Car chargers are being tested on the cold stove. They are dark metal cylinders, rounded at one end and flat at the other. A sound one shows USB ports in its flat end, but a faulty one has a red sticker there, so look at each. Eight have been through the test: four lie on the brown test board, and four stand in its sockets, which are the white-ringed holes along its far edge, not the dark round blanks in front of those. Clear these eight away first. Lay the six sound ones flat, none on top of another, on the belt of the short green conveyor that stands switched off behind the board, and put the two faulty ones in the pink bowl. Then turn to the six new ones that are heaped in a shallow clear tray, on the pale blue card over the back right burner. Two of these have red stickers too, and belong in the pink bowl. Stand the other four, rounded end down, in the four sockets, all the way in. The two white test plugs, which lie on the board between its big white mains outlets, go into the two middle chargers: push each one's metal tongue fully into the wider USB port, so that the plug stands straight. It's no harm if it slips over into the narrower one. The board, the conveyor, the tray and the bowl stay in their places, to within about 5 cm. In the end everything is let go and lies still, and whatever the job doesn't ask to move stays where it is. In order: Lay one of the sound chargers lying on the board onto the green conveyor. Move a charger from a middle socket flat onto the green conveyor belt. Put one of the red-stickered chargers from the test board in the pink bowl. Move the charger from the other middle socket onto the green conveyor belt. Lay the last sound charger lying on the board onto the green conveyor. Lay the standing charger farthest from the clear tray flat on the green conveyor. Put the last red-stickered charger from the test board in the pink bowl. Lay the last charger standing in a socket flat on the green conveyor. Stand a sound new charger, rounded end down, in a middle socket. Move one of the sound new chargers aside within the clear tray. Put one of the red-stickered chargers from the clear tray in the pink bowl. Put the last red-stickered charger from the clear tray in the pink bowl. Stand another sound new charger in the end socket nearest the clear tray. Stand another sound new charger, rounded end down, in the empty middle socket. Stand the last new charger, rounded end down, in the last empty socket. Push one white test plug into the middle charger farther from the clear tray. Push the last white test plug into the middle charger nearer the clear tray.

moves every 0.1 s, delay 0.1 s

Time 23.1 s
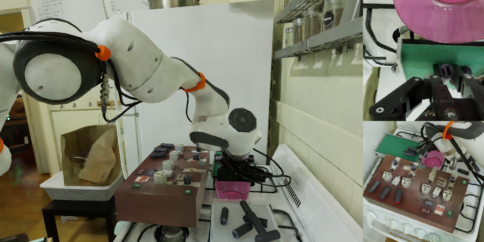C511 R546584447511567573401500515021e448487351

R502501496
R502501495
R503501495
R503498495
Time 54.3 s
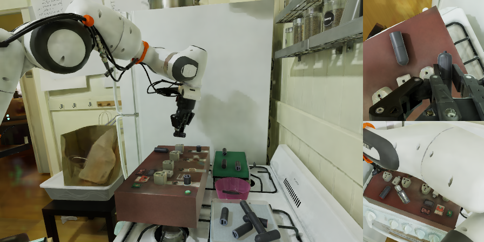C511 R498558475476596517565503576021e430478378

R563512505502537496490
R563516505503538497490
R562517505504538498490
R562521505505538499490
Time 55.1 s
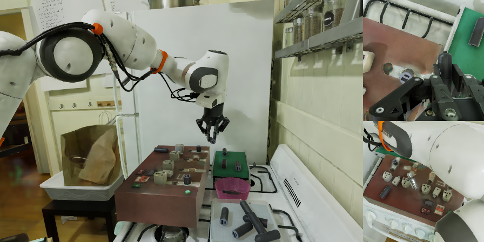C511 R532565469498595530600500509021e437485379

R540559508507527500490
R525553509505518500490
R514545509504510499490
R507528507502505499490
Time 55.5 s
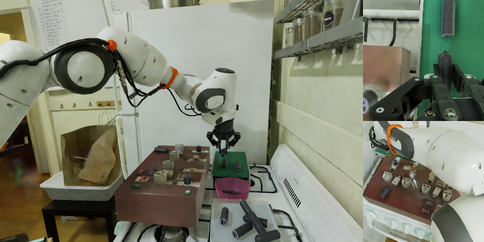C511 R542578470505594534598501483021e441491382

R505518504
R504518501
R504518501
R504518501
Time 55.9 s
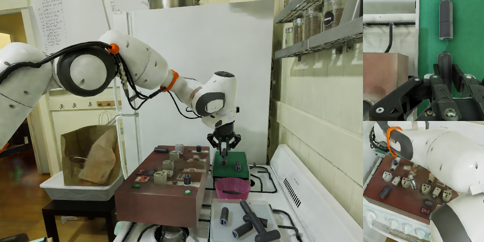C511 R543580471506593535598502480021e442492382

R504518502
R503517501
R502517499
R501516497
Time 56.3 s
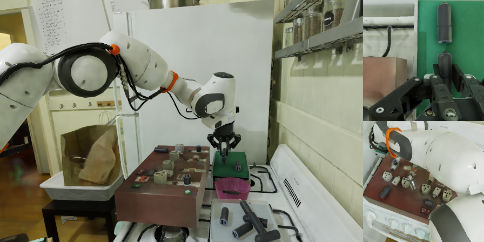C511 R544580472507593536598500480021e442492383

R500515495
R500514494
R501511495
R501502499
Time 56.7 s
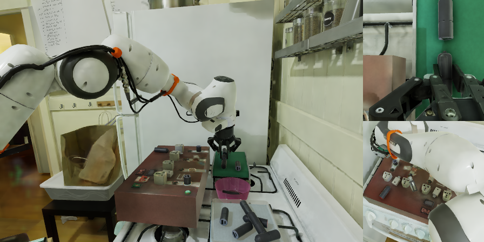C511 R544584471507593536598501479021e443493383

R501502499
R501502499
R501502499
R501502499
R501502499
R501502499
R501502499
R501502499
R501502499
R501502499500499499514
R501501499500499499510
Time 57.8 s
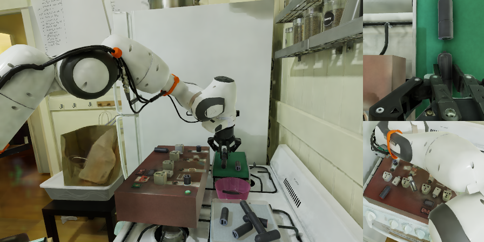C511 R544584471507593536598501479021e443494383

R501501499500499499510
R501498500
R500478502501498499500
R499463502502497499500
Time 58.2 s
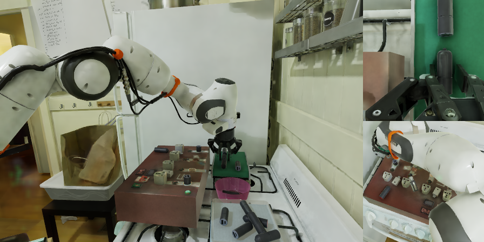C511 R544586470506593535598501479030e443494383

R491445499509492500500
R480431494514487502500
R463432486520483504500
R449440478522480504500
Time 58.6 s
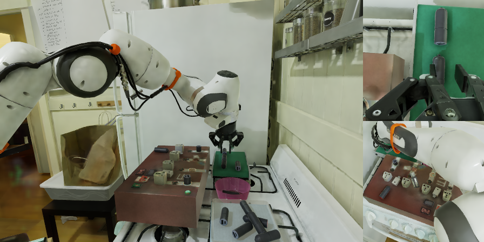C511 R545575471506590543599500486030e442491379

R437454473524479503514
R429466471524480502514
R427478470522482501511
R429486471520484500500
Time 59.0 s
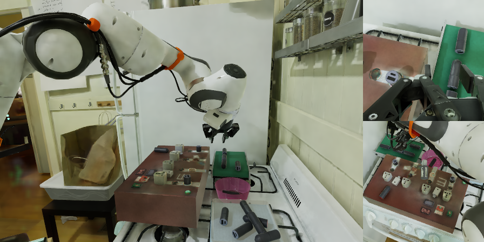C511 R533564466494576565600502507044e438480367

R445489478514489500500
R461488486508494500500
R475486494504497501500
R482483499503498501500
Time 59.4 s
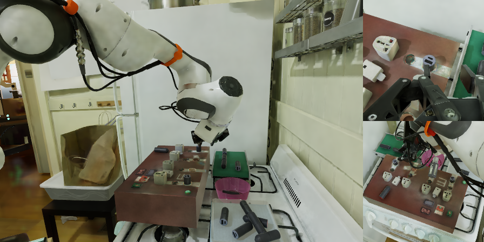C511 R522565459487568573599500517045e433474360

R485482501
R488483500
R490485499
R493490498
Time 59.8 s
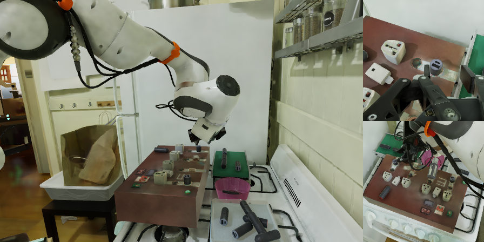C511 R519562460486566574598500518045e431472360

R497495498
hold
R501502500
R502503501
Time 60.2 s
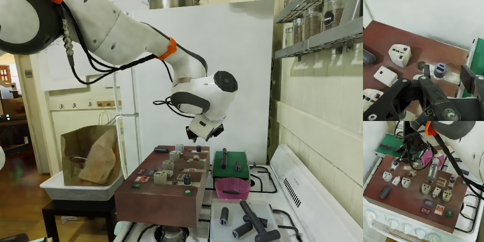C511 R517560459486566574598500518045e428471360

R502502501
R503502501
R503501501
R503501502
R502501502
R502501503
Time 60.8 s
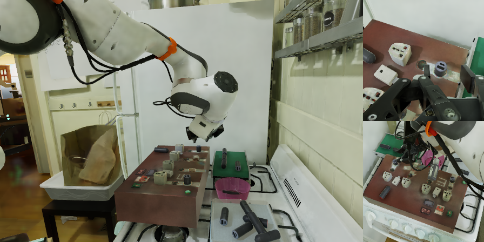C511 R517560459486566574598500518045e428471360

R502501503
R500510513
R497518523
R498524524
R501527520
R506523513
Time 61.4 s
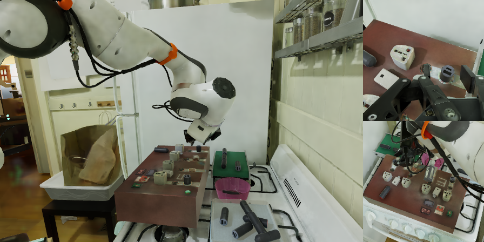C511 R514565463483565574598502520045e430472361

R508519507500502498500
R509510504500502498500
R509504504500502498500
R509500504500502497460
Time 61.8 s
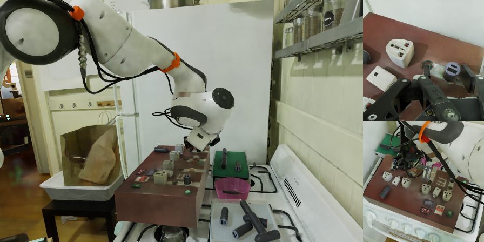C511 R514571464483565574598503520045e433475362

R508499504500502497460
R508499504500503497460
R505499504500502498469
R500496504500501499479
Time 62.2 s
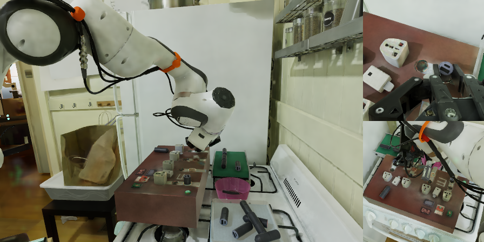C511 R516570464485565574598501519021e433475362

R500492504500501499480
R500484503500501499480
R500476503500501499480
R499468503
R499462502
R499458502
